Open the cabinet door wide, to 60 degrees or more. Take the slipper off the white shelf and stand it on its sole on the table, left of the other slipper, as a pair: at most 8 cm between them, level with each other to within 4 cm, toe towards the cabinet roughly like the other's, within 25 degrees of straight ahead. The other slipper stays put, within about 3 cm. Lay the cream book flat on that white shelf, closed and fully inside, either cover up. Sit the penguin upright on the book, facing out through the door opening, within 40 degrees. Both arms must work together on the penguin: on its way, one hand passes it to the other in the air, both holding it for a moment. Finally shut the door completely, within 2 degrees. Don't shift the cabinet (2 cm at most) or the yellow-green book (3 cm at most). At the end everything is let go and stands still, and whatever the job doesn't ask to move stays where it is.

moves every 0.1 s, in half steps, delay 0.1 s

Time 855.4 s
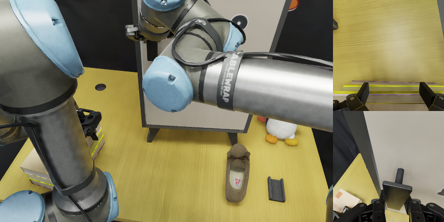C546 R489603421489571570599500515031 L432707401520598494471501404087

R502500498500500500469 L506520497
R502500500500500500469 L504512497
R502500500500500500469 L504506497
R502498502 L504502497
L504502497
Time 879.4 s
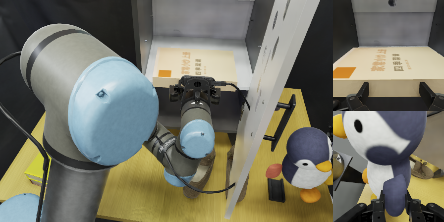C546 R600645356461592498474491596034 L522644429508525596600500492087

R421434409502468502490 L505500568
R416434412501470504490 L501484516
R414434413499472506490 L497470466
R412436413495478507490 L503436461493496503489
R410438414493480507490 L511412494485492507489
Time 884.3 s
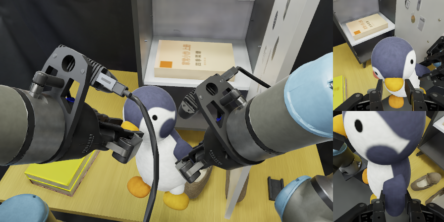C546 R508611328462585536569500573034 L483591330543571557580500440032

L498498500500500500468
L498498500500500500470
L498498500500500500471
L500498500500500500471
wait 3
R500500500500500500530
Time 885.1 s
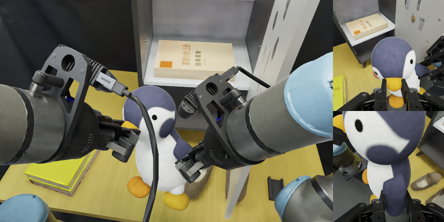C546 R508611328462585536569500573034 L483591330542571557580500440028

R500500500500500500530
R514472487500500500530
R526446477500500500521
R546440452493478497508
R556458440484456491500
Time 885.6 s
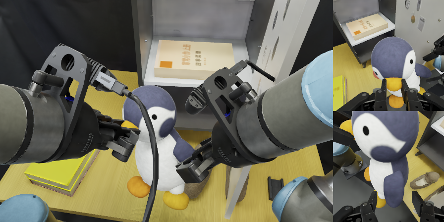C546 R512604325461585535567500574064 L483591330542571557580500440028

R569480427477432488500 L512498530500492500490
R575490426473426487500 L524496562500484500490
R583500433476422490460 L540492610500474500490
R584502441476424492460 L546490634500470500490
R585502453481428498460 L550488653500470500490
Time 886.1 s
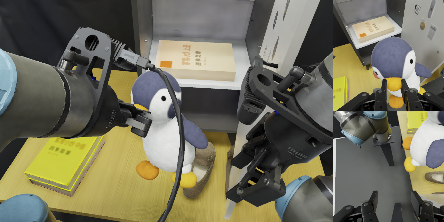C546 R529601309461592495516512598046 L489589347535571562587500451028

R586502461484434499460 L550490653500472500490
R586504473486442503476 L546490654500476500490
R586504481487446505485 L544492654500478500490
R583502498488460512500 L541492657500480500490
R581500509491472518500 L541494657500482500490
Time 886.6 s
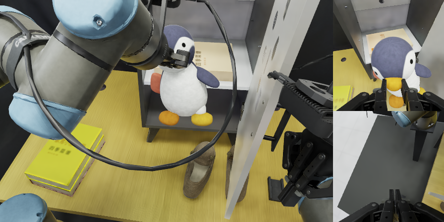C546 R548602303468589467471523593005 L500587382522571567595500469028

R570500535497496525500 L539496657500482500490
R563500551503512526495 L537498658500484500490
R549500584512538528514 L535500658500486500490
R541498604516550530500 L533500659500486500490
R524496626520554531500 L532504655500488500490
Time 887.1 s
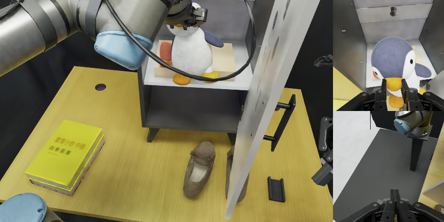C546 R562602317446581478481514597015 L509587418513571570598500481028

R515494630520550531491 L531508651500488500490
R507496607517538525486 L524514622500492500490
R506498582514528520487 L519516596500492500490
R502498540508512509500 L509522555
R501500518503506504500 L505526534
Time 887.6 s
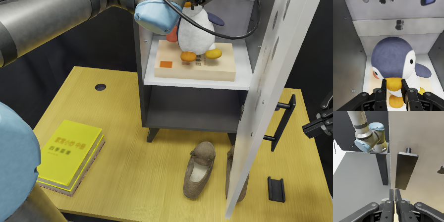C546 R564601339429571505507500600005 L514590444508571570599500488028

L499530515
L500534512
L499524506
L498512502
L498502500498500500529
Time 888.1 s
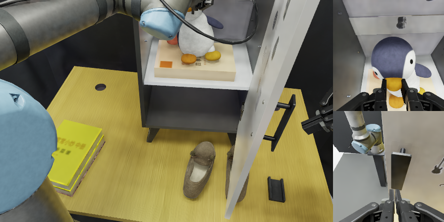C546 R564601339429571505508500600005 L514595446508570571599500488028

L498502500500500500529
L495480476500502500540
L493462454500502500533
L484460405500514500529
L478474378500526500516
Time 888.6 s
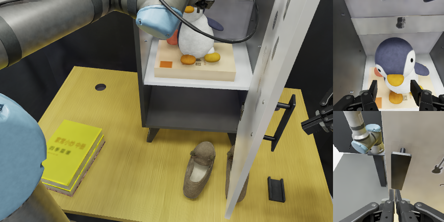C546 R564601339429571505508500600005 L513590440510571570599500486068

L471492361500536500516
L474496368500534500508
L478502398500528500510
L483500422500520500500
L491500463498510500500
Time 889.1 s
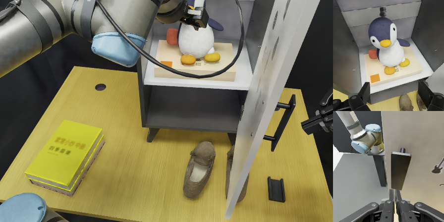C546 R564601339429571505508500600005 L508589413527570566593500463087

L495500483
hold
hold
hold
R480500504 L465504507496502503500
R461500510500502500495 L429508514494504503500
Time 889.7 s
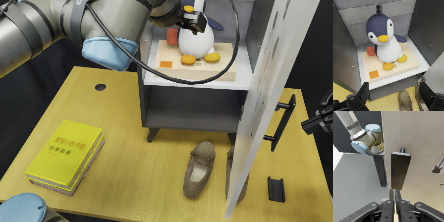C546 R563601339429571505508500600005 L506589411527571565592500461087

R440500514500510500514 L378514524489506506500
R434500515500516500500 L355520530487508509500
R423500515500524500500 L336522536485508509500
R420500518500526500491 L336524538487508507500
R405498527502534500486 L346522538489506504500
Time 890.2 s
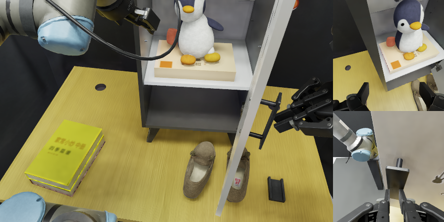C546 R547601343431571515521500598018 L474593418527578556590501456087

R397498536502540500488 L352522537491506504500
R380496554500548502500 L387518528492506502500
R373498568500552502500 L412512521494506501500
R370500586500554500500 L459506510
R376498593500554500495 L483502505
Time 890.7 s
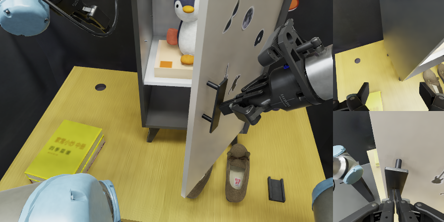C546 R521601356441571539555500583005 L449597424527582550588500452087

R392498603500554500514
R400498605500552500500
R421498605500548500500
R431498605500544500490
R448498598500540500486
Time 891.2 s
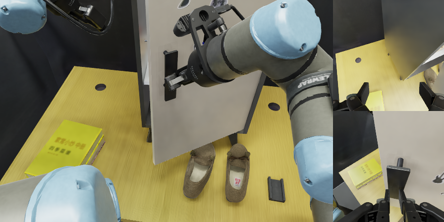C546 R500601380461571559583500555018 L450597424527582550588500452087

R455496592500538500488
R465496584500534500500
R471498581500532500500
R480498573502526500500
R484498566502524500495
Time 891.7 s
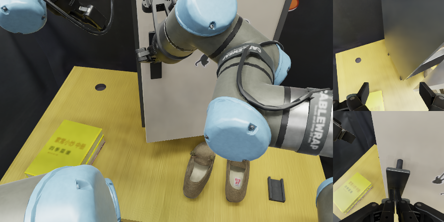C546 R491601399478571567595500531005 L450597424527582550588500452087

R487498560500522500514
R489498557500522500500
R491498549500518500500
R495498538500512500491
R497498529500510500486
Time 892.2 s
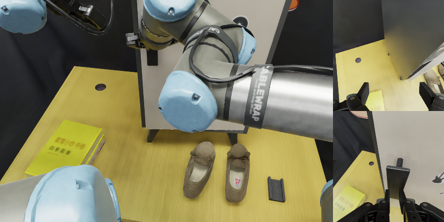C546 R489601411489571570599500516018 L450597424527582550588500452087

R497498529500510500487
R498498519500508500500
R500498508
R507498482500500500520
R514498465502500500520
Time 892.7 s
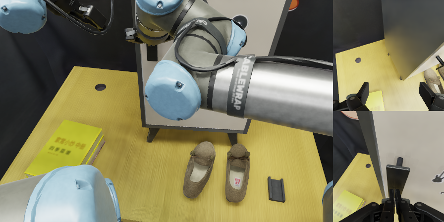C546 R489601415492571570599500512007 L450597424527582550588500452087

R520496445502500500540
R521496441500500500540
R518496448500500500540
R514496458500500500540
R508496478500500500539
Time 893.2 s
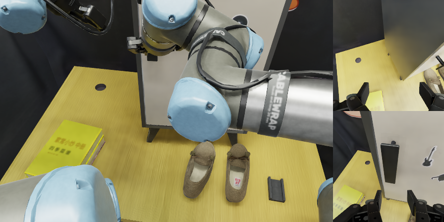C546 R493601403492571570599499511061 L450597424527582550588500452087

R504496491500498502527
R500498500500498502514
hold
hold
hold
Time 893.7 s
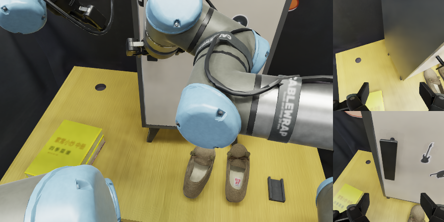C546 R493601402491571570599500512088 L450597424527582550588500452087

hold
hold
hold
hold
hold
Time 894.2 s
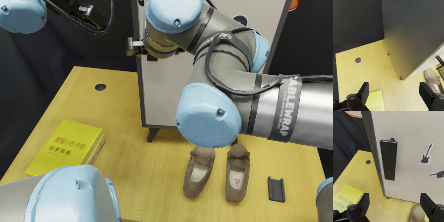C546 R493601402491571570599500512088 L450597424527582550588500452087

hold
hold
hold
hold
hold
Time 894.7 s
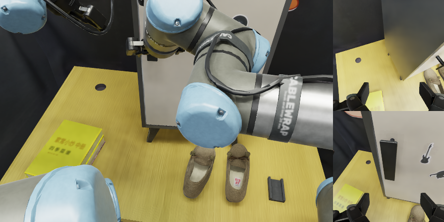C546 R493601402491571570599500512088 L450597424527582550588500452087

done
